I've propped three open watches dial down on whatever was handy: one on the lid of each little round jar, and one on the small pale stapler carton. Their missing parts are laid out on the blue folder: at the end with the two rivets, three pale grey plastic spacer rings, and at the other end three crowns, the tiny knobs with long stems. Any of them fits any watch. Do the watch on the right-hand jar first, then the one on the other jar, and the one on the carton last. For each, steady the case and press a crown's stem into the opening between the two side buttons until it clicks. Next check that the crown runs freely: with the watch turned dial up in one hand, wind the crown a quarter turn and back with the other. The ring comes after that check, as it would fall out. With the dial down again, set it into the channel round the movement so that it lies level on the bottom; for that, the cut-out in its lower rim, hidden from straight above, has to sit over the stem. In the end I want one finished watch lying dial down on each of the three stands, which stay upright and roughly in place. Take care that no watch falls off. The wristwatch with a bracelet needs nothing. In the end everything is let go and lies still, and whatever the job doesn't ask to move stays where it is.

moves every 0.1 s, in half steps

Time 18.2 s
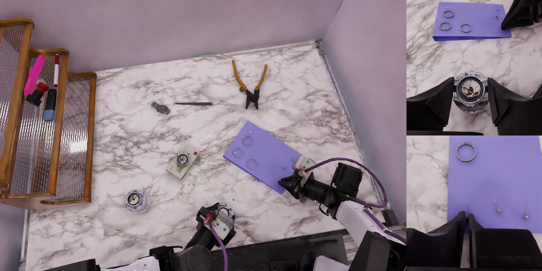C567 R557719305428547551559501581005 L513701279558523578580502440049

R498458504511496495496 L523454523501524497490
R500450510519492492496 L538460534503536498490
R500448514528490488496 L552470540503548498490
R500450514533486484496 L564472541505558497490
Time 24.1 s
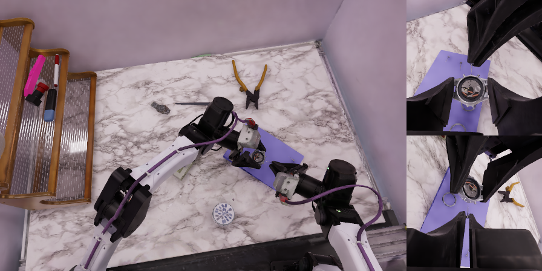C567 R545695311423532555526438574005 L540693314592522466465501406049

R501492504
R500500500
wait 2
R497502499
R496500498
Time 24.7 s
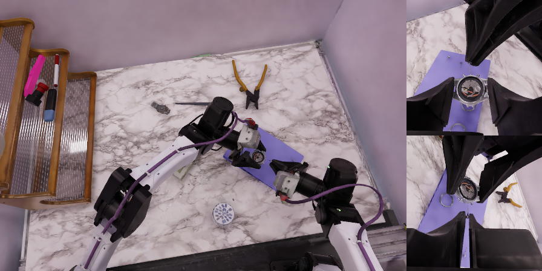C567 R545694312423532555526437573005 L540693314592522466465501406049

R494500499500498500496
R494500499
R496500501
R496502501
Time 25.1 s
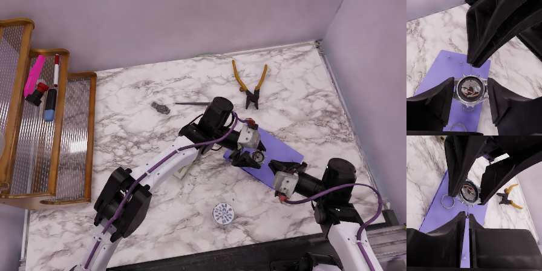C567 R544694312422532554525437573005 L540694314592522467466501406049

hold
hold
hold
hold
hold
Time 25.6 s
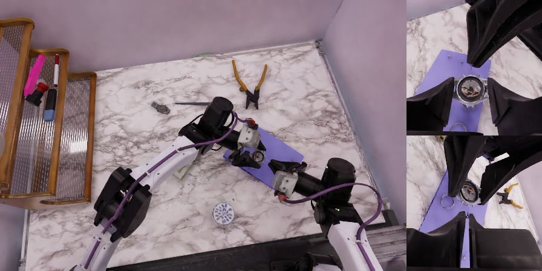C567 R544694312423532555526437573005 L540694315592522467466501406049

R500502500
R500504500
R502504499
R501504497
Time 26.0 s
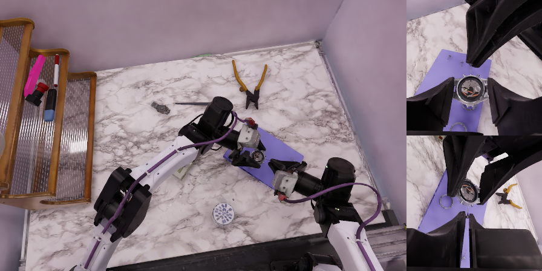C567 R544694313423532555526437573005 L540694315592522467466501406049

R501506497
R499506496
R498506497
R498506497
R498506497
R498506497
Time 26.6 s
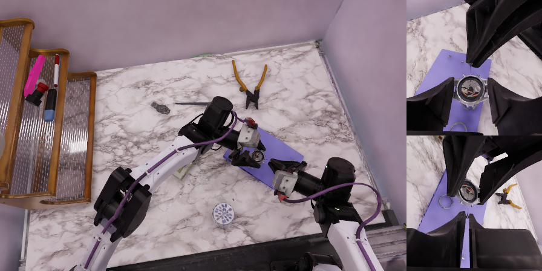C567 R544694313423532555525436573005 L540694315592522467466501406049

R498506497
R498506497
R498504497
R498504497
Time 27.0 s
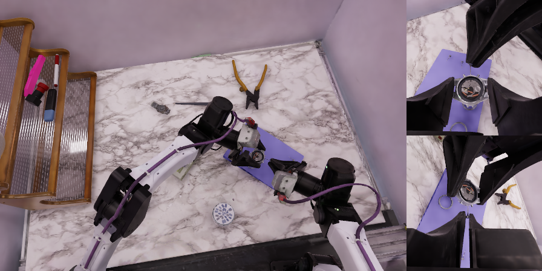C567 R544694313423531555525436572005 L540694315592522467466501406049

R499504496
R499504496
R499504496
R499504496
R499504496
R499504496
R499504496
R499504496
R499504496
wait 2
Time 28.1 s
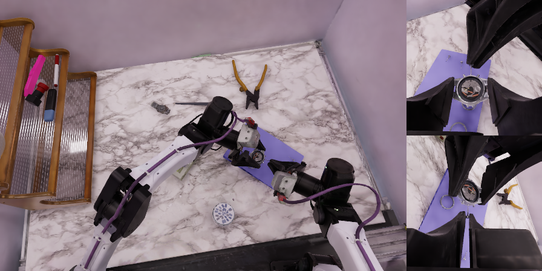C567 R544695312422532555525436573005 L540694315592522467466501406049

hold
R498500501
hold
R494500502
R491500504
R487500506
R484500509500504500496
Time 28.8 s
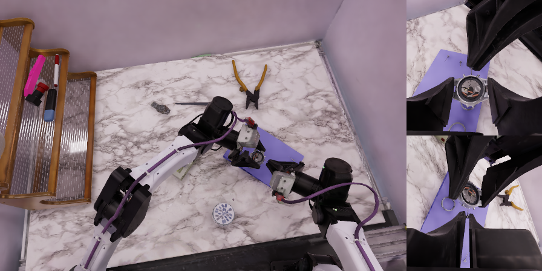C567 R543695312422532554525437573005 L540694314592522466465500406049

R485500510 L501500504
R488500511 L502500506
R492500510 L502500506
R491500508 L503500505
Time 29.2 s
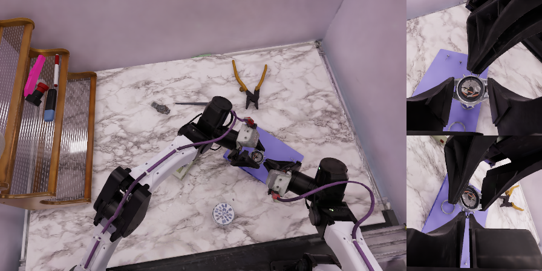C567 R541695313423533555526437573005 L540694315592522466465499406049

R486494505503498505496 L512498492503502498490
R482490503506492505496 L519494482504506495490
R477486499507490507496 L523492474504508495490
R477484499506488505496 L524490471504510495490
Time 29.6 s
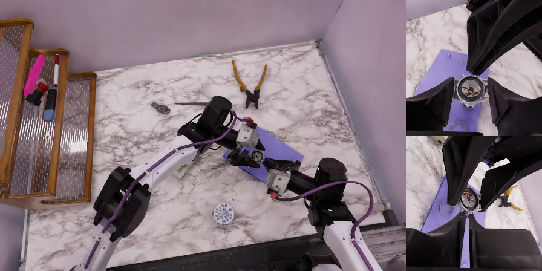C567 R541694314423532556527437573005 L540693315592522467466500406049

R475484495505486507496 L528490466504512495490
R474482494506484508496 L527490465503512493490
R471480493507482507496 L530488460503514493490
R467478491508480509496 L533486456504516492490
R466476489508480509496 L536484451504516492490
R463474489510478510496 L538484449504518492490
R463474489510478510496 L536484451504518492490
R463474489510478510496 L536484451504518492490
R463474489510478510496 L536484451504516492490
R463474489510478510496 L538484449504518492490
R463474489510478510496 L536484451504518492490
R464474491510478510496 L536484451504518492490
R463474489510478510496 L536484451504516492490
R463474489510478510496 L536484451504516492490
R481486494506488505496 L518492473502510496490
R499496498501498502496 L501498497502502499490
R504500499500500500496 L497500502500500500490
R503500501500500500514
R502500499500500500514
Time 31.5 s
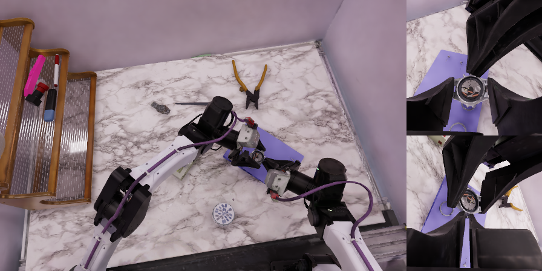C567 R540694314423531556527436572011 L540694314592522466465500406049

R502500499500500500512
R501504497
R501504497 L501498504
R501504497 L501498504
R501504497 L501498504
R501504497 L501498502
R501504497
R512504492
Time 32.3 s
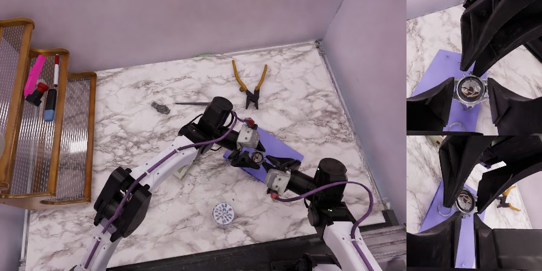C567 R540694314423531556527436572017 L540694314591522466465499406049

R521504488
R540506480
R555506477
R552500481 L493498505502498499490
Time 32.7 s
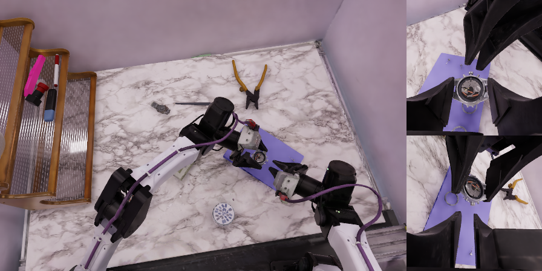C567 R547697310424534556529441575018 L541693314592521465464503407049

R539486485511494498500 L491498504502498499490
R513464501515490497500 L483490507511500495490
R497446517517492496500 L477482509518500490490
R487428534521492495500 L468470510529500485490
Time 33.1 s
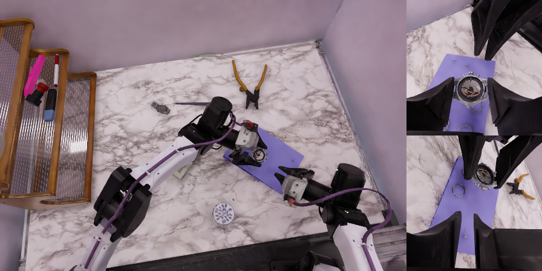C567 R550698307423535554529445578018 L541693315592520467464510407049

R482420541521494495500 L465450509537500479490
R481420542516496499500 L464426511545502474490
R484420543513500501500 L467412513553502471490
R489422544510502500500 L466414511554504470490
